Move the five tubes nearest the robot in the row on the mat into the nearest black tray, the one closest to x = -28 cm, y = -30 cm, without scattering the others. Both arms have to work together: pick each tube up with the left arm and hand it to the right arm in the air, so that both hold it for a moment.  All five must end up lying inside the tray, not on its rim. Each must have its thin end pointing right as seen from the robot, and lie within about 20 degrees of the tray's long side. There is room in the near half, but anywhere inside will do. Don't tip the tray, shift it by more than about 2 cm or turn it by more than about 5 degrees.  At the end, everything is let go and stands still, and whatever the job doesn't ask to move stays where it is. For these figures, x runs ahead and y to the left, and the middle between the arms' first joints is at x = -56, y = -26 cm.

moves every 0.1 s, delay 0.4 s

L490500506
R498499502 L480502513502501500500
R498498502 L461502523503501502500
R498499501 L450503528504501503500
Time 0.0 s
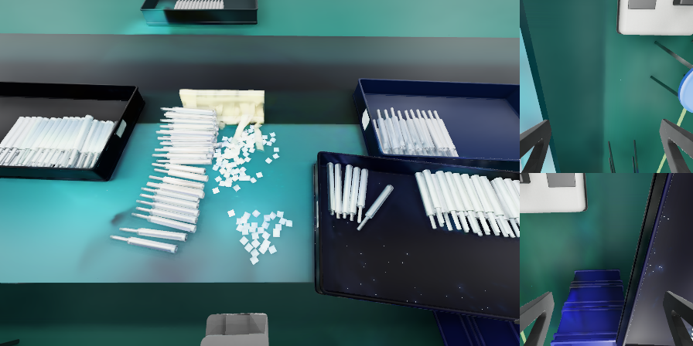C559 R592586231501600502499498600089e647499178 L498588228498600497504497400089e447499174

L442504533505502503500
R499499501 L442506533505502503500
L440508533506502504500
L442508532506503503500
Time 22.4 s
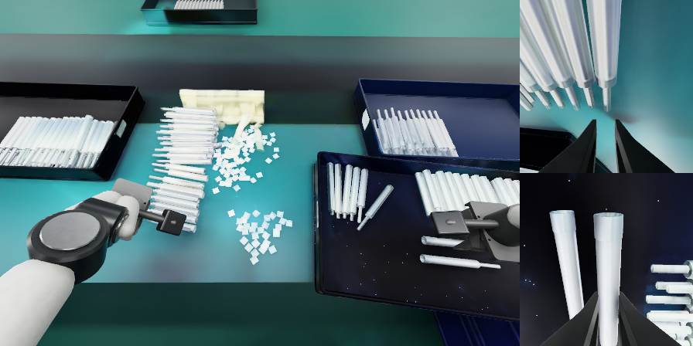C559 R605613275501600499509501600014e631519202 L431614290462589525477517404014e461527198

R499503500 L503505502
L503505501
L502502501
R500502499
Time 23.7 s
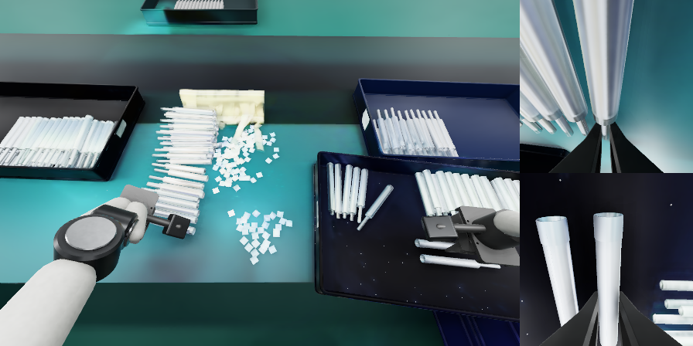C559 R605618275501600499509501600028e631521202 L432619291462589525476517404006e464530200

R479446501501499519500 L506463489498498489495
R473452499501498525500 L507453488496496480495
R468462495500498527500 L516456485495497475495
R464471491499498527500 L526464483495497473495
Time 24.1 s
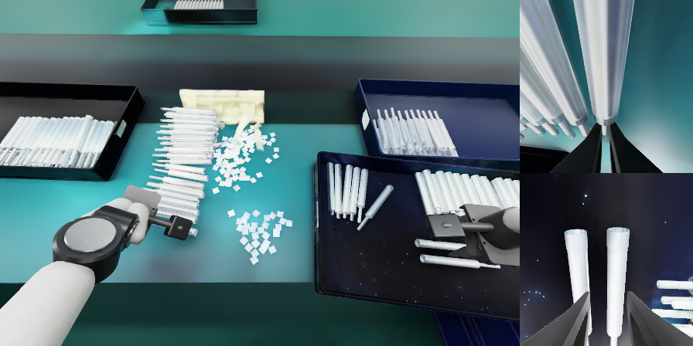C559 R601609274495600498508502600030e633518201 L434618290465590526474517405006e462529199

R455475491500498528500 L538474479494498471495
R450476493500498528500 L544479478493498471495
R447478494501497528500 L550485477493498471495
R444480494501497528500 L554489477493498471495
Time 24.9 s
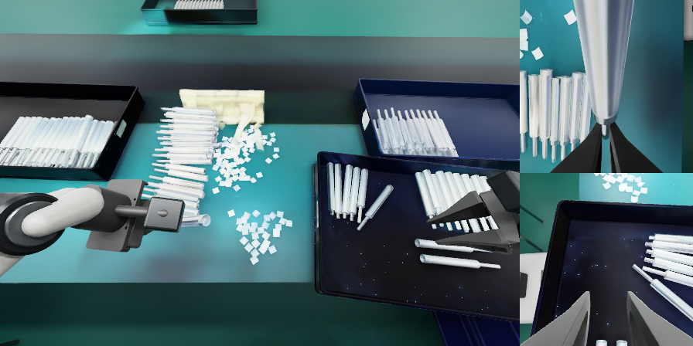C559 R567581272426567499502504600030e639521194 L464594277536592514496517402006e450516186

R441493495500497528500 L566502483493499470495
R442493495500497529500 L569502485493500470495
R448493495500498523500 L561502490495500477495
R453494494499497515500 L552501494497500485495
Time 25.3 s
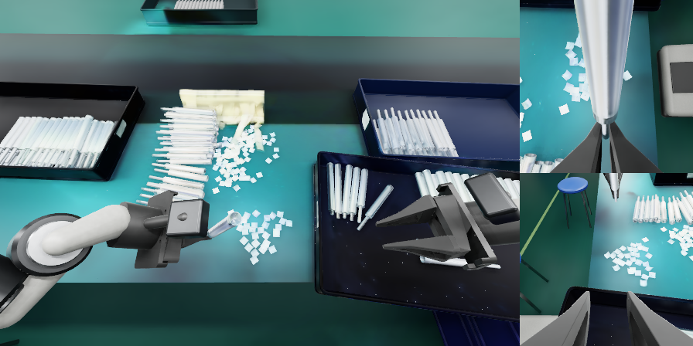C559 R541577269406533495496502600030e633536196 L487591271571570510505509401006e449520184

R467494497500498507500 L538498498499500492495
R476494498501499503500 L527496501500500497495
R489496499 L513498501
R497499500 L505499500
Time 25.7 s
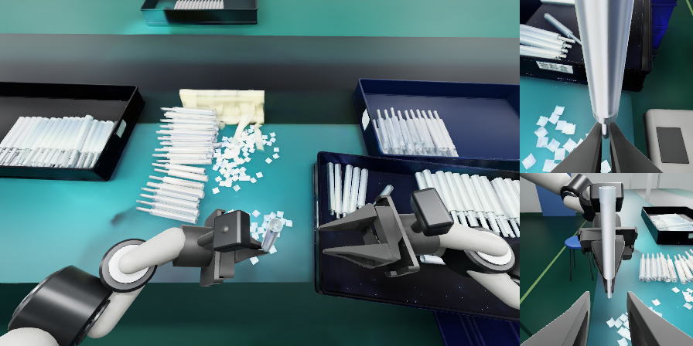C559 R523576267400505494494502600030e622551197 L509593267588547506506501400006e451529185

hold
hold
hold
hold
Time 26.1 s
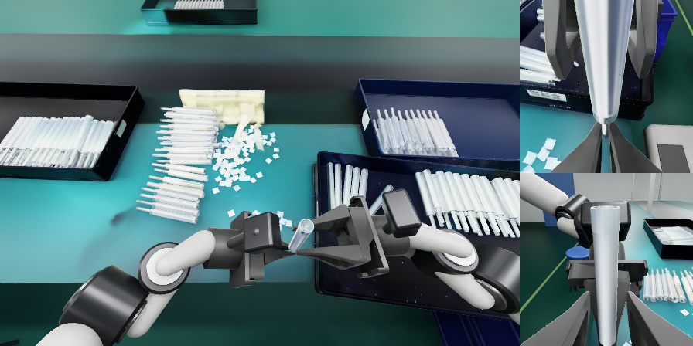C559 R515574267400500493493501600030e616554199 L518593267590542506506500400006e453532186

hold
R500500499500499500470
R500500499500499500470
R500500500500500500483
R501500501500500500486
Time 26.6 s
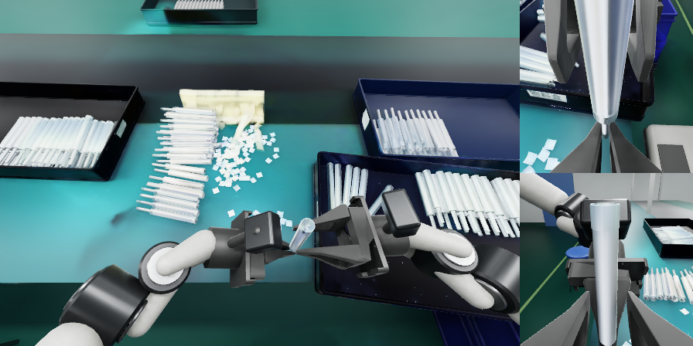C559 R515574267400500493493501600030e616554199 L518592267590543506506500400006e453532186

R500499500500500500486
R500500501500500500486
hold
hold
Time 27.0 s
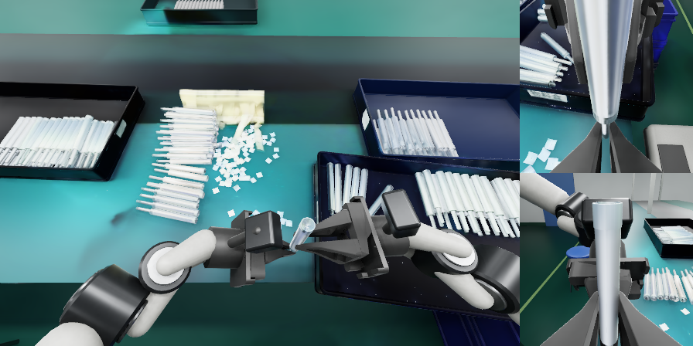C559 R515575267400500493493501600014e616554199 L518592267590543506506500400006e453532186

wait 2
L499500500500500499514
L498500500500500499509
R512500500500501496490 L487500501500500503507
R522498499500500492490 L478499501502500507500
R539500500500501482490 L461499502504499515500
R548503500500503476490 L450499506506499522500
R557502498501503472490 L442500510508499526500
R562504497500502471490 L439501513508498527500
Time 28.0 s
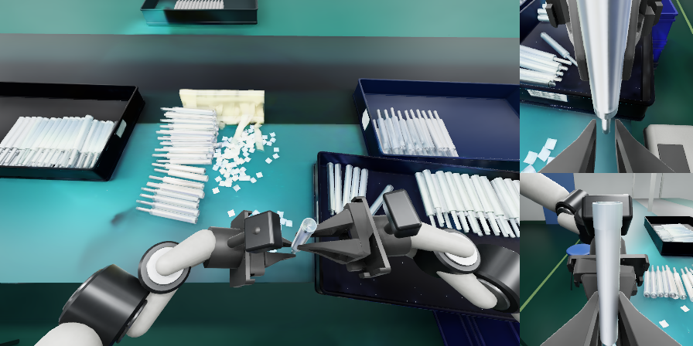C559 R517575267400503492493501600014e618552199 L517593267590544506506501400015e452530186

R567507496500502470490 L437503515508498527500
R567508494501502470490 L437504517508499526500
R566511491500502470490 L437506520508498526500
R566513490499502470490 L436508521508497527500
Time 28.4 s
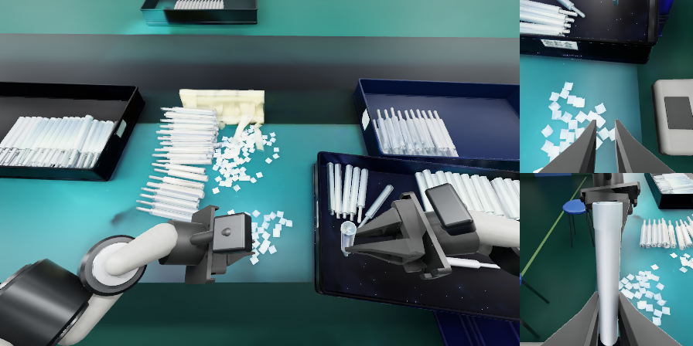C559 R536577266407536495496504600014e632536197 L498593269573568510504510401014e449521183

R563515490500502470490 L439508523508498527500
R560517490500501470490 L442508524509498526500
R554520490499501471490 L449511524509499525500
R550523491499501471490 L452513523508499526500
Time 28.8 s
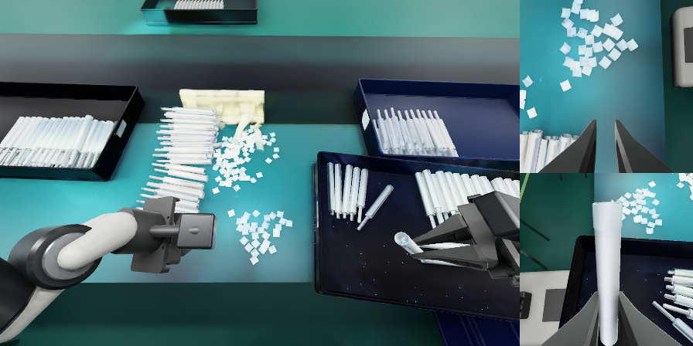C559 R566583265433574498503504600014e642517192 L471597275538590519498521402014e448515183

R541526491499501472490 L458516522508498525500
R534529493499501472490 L464516521508499525500
R520532496499500481490 L473521517506500519500
R513534498500500490490 L479523515504500514500
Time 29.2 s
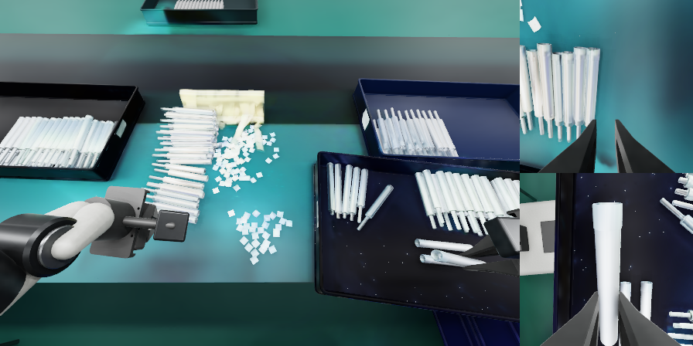C559 R591593262471596500507503600014e643509190 L448602283502596529490529405014e450517186

R508529499500500496490 L486523510502499506500
R503526496 L493520507
R497515497 L498511505
R497506499 L500505502
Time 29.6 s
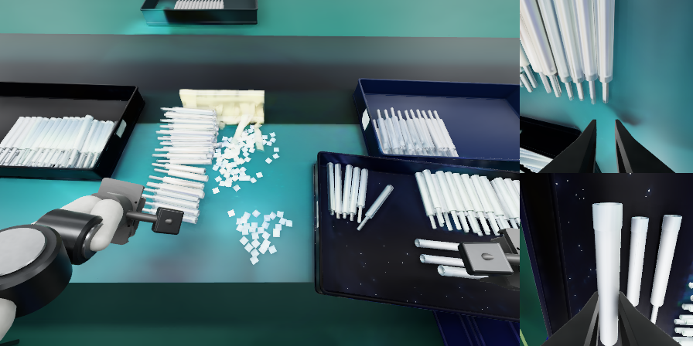C559 R603604260499600500509500600014e640511193 L435608291474589537480533408014e454522191

R497501500
R498501501 L498500500
R498501501 L498501499
R498500501 L498501499
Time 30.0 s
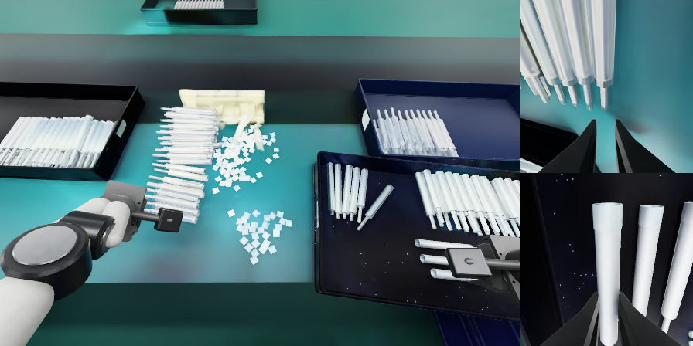C559 R604611259501600498510502599014e639514194 L433612293473589538481534408014e458527195

R498501500
hold
R498501499
hold
hold
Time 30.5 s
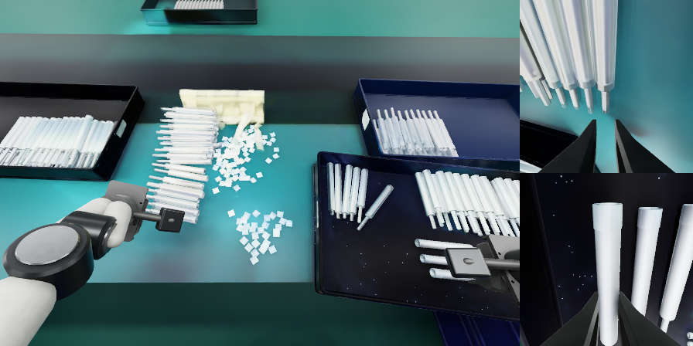C559 R604611259501600499510501600014e639515194 L433613293473588538481534408014e458527195

hold
R500506500 L500507501
R500512500 L499513502500501500500
R500515499 L502516502
R501514499 L505515503
R501509500 L506509505
R501505501 L505506505
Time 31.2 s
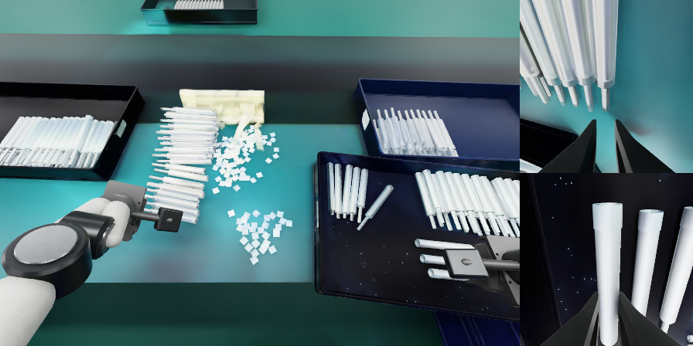C559 R604612259501600499509501600014e639515194 L432613293472588539481534408014e458528195

R501502502 L504505503
R501501502 L503504502
R502501501 L502502501
R502501501
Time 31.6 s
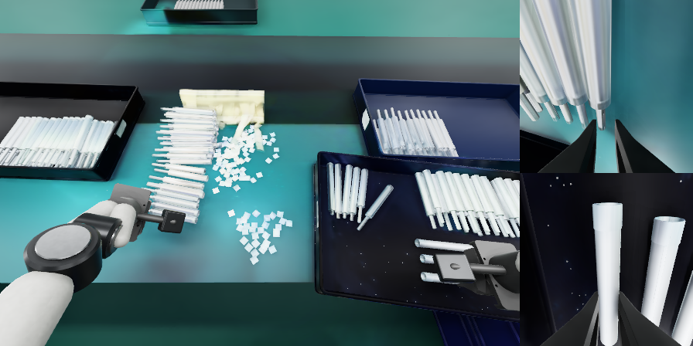C559 R603617258500600498509502600014e638518195 L432618294473588538480534408014e462531198

R502501501
hold
hold
hold
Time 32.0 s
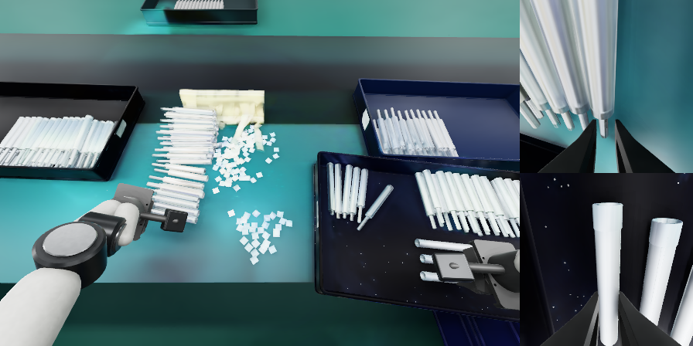C559 R603617259500600499509501600014e638518195 L432619295473588538480534408014e463532199

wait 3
R501499499500501500517 L500500500500500500486
R501498499500500500517 L500500500500500501486
R499488499500500500515 L500500499500500501495
R496476501 L500500500500500500495
R488458503501499506500 L501489495500500499495
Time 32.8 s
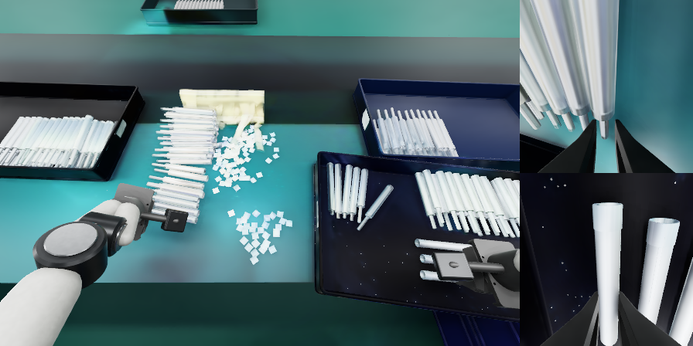C559 R603617259500600499509501600015e638518195 L433619295473588538480534408006e463532199

R480446504500499512500 L501478490
R474448505501498520500 L503465483497499490495
R469454506501497525500 L504456480494499481495
R463463503500497528500 L514455479493500475495
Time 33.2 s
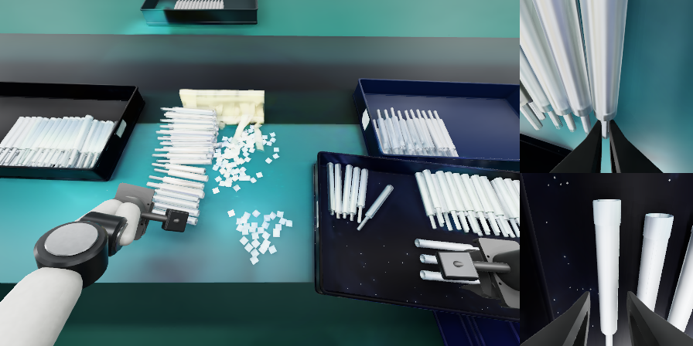C559 R602611259498600499509501600030e639515194 L435619295475589539479534408006e461530197

R458470500499497528500 L524463478492500473495
R450474499499497529500 L536473476492501472495
R447475501500497529500 L544478477492502471495
R444478503501497528500 L551483476492502471495
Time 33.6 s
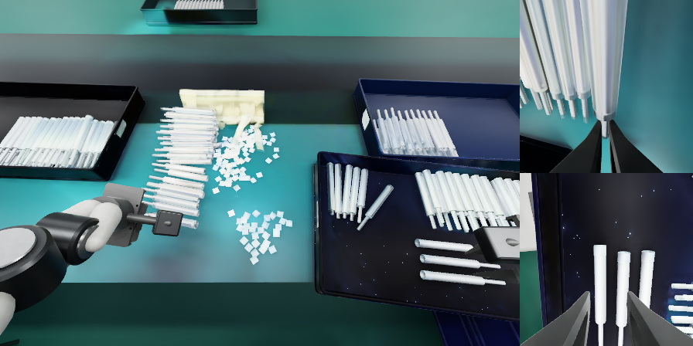C559 R590592263467594501507501600030e643510190 L440605287497594533488533406006e453522190

R440481505501497529500 L554488475491501471495
R437483504500496529500 L559491476491501471495
R437485504500497529500 L561495477490502471495
R435486503500497530500 L565498478490503471495
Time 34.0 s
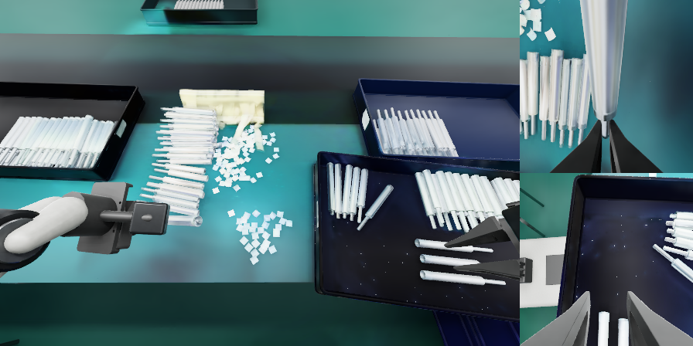C559 R574584264437577499503504600030e644514189 L455596280531592525497528404006e449516185

R435487503501497530500 L566499481491502471495
R437490500501496530500 L571500484492503470495
R438489499500496530500 L570501485491503470495
R445490497500496523500 L560501490493502477495
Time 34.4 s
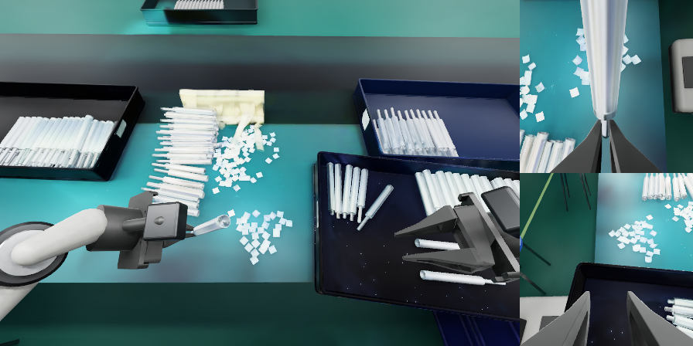C559 R548578267410543497498503600030e637531194 L480591272569570515507515401006e448520183

R450490497500497516500 L551500494496502485495
R464490498501498508500 L537498497498501492495
R474490498501498504500 L528496500499500497495
R487492499 L514499500
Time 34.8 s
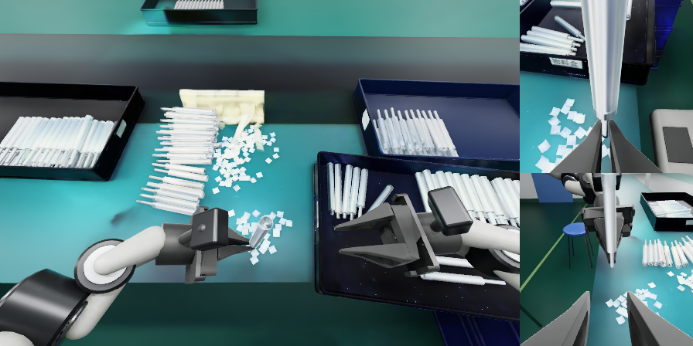C559 R528577268401512495495502600030e626547197 L504592268589544508508503400006e451529184

R496496500 L505498500
R498496500 L501498501
R498495500 L501498501
R498495499
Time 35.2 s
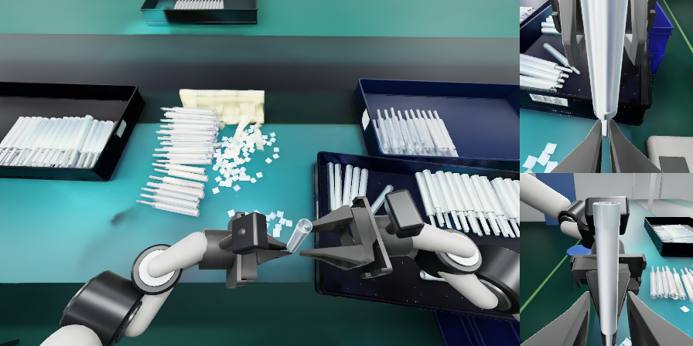C559 R516575267400501493493501600030e616554199 L518592267594534506506500400006e453534186

R498495499
R498496499
R498497499
R499497499
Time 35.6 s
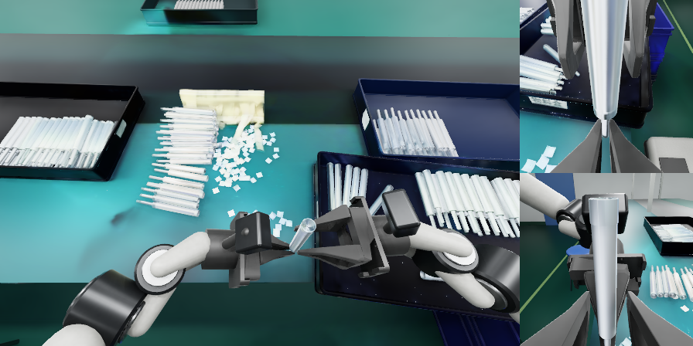C559 R516575267400501493493501600030e616554199 L518591267594535506506500400006e453534186

R499498500
R499498500
R499498500
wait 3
R500499500501500500470
R500499500500500500470
R500500500500500500483
R500500500500500500486
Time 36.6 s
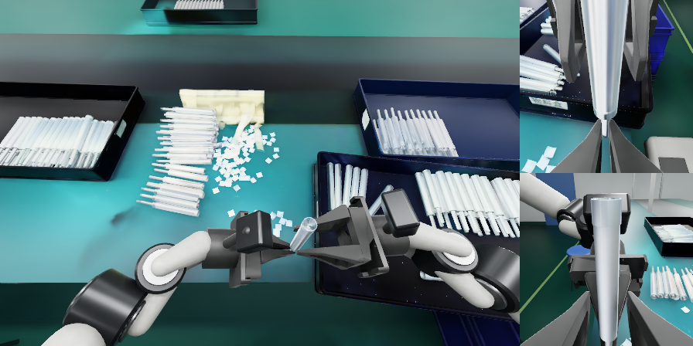C559 R515575267400501493493501600030e616554199 L518591267594535506506500400006e453534186

R500500500500500500486
R500500500500500500486
hold
hold
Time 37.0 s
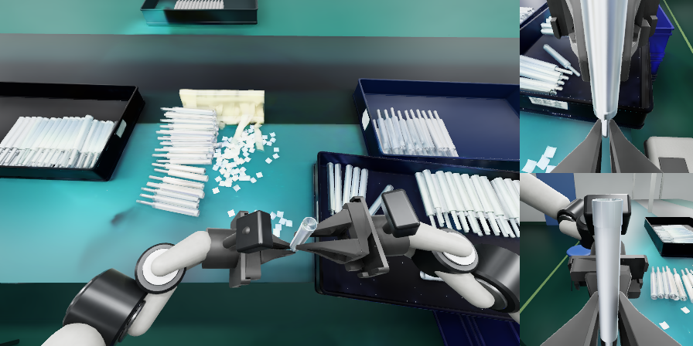C559 R515575267400501493493501600014e616554199 L518591267594535506506500400006e453534186

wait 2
L499501499500500500514
L498500499500500500509
R511501500500501496490 L488500500502500503507
R521501501500501491490 L478499500503500507500
R534505505500502482490 L460500503506498517500
R541508508499504475490 L451499507509497524500
R542506507500504471490 L443499511510495528500
R542506507500503470490 L439502513510495529500
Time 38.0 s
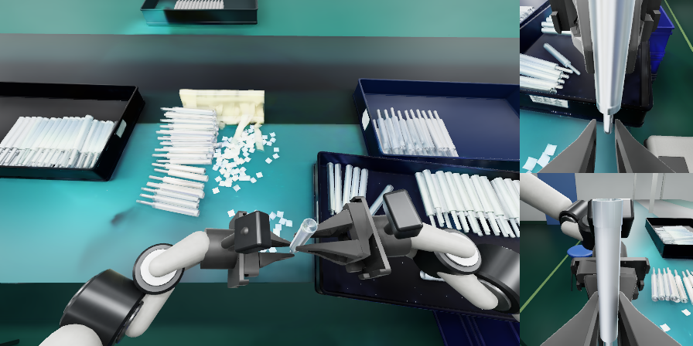C559 R517574265400505491491500600014e619550199 L514592267592538506507500400014e452531185

R541510508500503470490 L437505515510496529500
R540512508501503470490 L437506517510496528500
R536513507501503470490 L437508519510495528500
R534513508501503470490 L437510520510495529500
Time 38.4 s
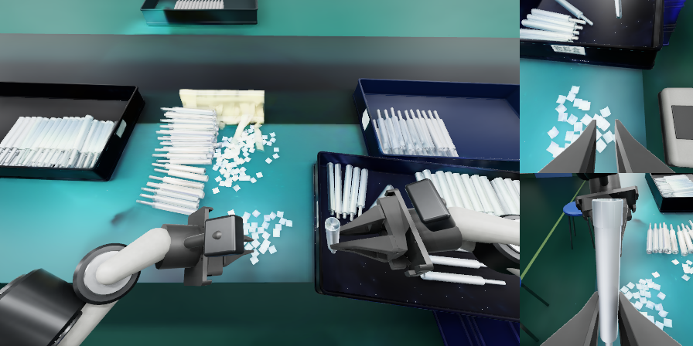C559 R531577268409540494496504600014e629536200 L494592270572567517508516402014e448520182

R531515508501503470490 L438512521509495529500
R528518507500503471490 L441512522509495529500
R521521506499502472490 L447514523510495528500
R521524506499502471490 L454516523510496527500
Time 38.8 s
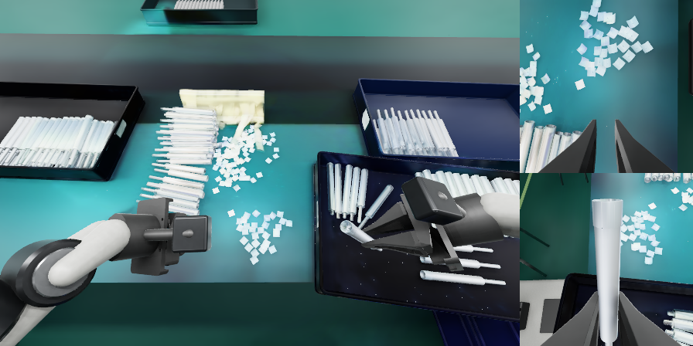C559 R544582269429571497500505600014e631523202 L473595276545585529504530405014e447515181

R517528506499502471490 L459518522510496527500
R512529505500502472490 L464519521509496527500
R507533504500501480490 L474522519507497521500
R504535502499501488490 L481526517505498516500
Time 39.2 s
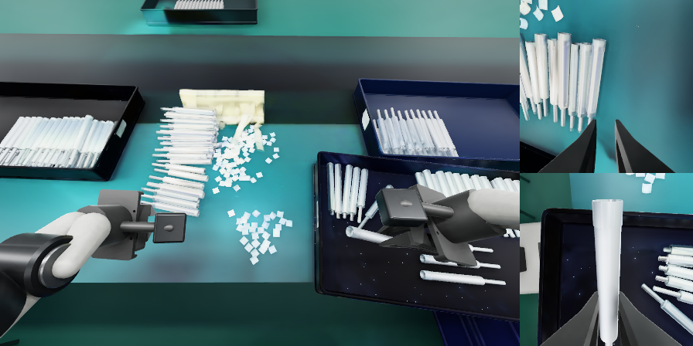C559 R555591271464593499506503600014e625516207 L449600284504591542496542410014e448516183

R505531501499501495490 L488524513502499508500
R505527498 L494519511
R505516499 L499510507
R503506501 L500504503
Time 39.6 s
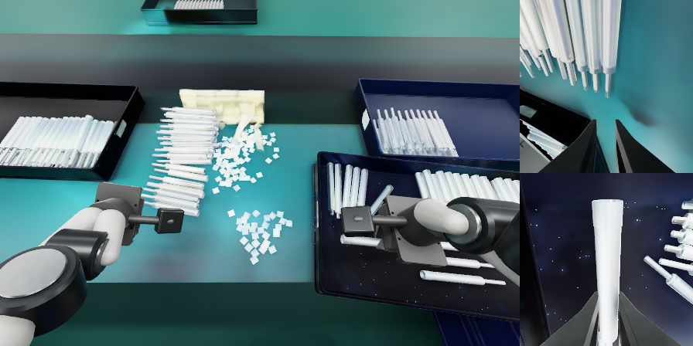C559 R560604274498600501508500600014e611517214 L434608293470580552482549415014e453524190

R501502502
R502501502
R502501502
R503502502
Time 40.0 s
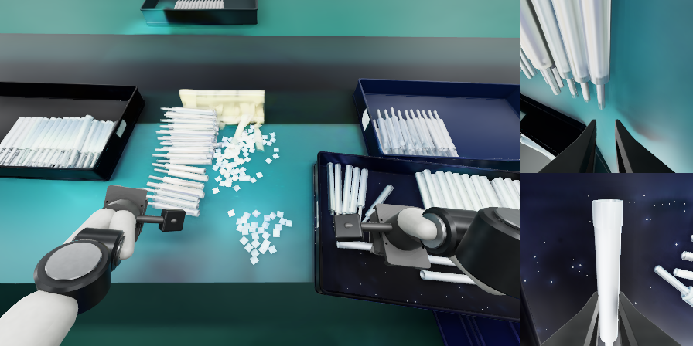C559 R561611273500600498509502600014e609520215 L432613296467579552483549414014e458530193

R503501502
R502501501
hold
hold
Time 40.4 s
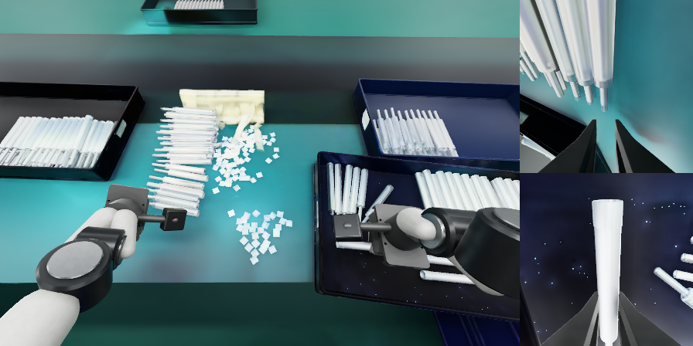C559 R561611273500600499509501600014e609521215 L432613296468579552482549415014e458530194

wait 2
R500507500 L501506502
R500513500 L502512505
R499515498 L504515505
R498513498 L506516504
R498508500 L505511504
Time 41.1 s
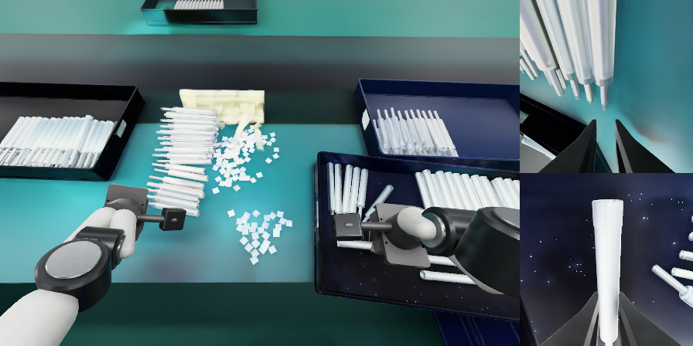C559 R562612273500600499509501600014e608521215 L431613297467579553482549415014e459531194

R498505500 L503507503
R499502501 L503505502
R499502500 L502504501
R499502499 L501503500
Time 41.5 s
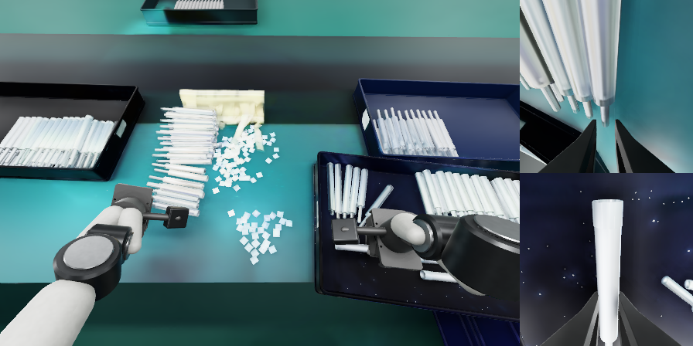C559 R562617273501600499509501600014e607524214 L431617299467579552482549415014e462534197

R499502499 L501502500
R499502499
R499502499 L500502499
R499502499
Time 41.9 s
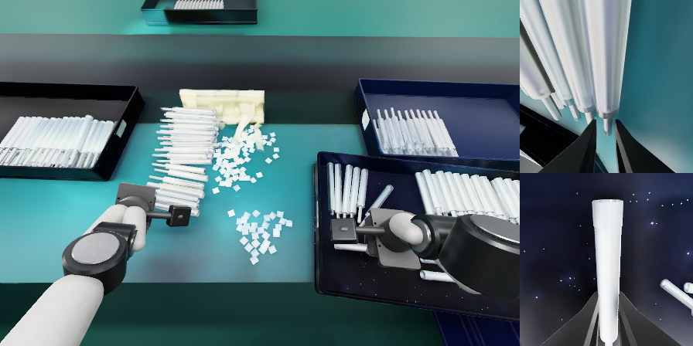C559 R562617273501600499509501600014e607524214 L432618300467579553482549415014e464535199

R499502499
R499502499
R499502499
R499502499
R500502499
R499502498
R499502498
R500502499
R499500499500500500517 L501500500500501500486
R499499498500500500517 L501500500500501500486
R499489499500500500515 L500500500500500500495
R500478500 L500500499500500500495
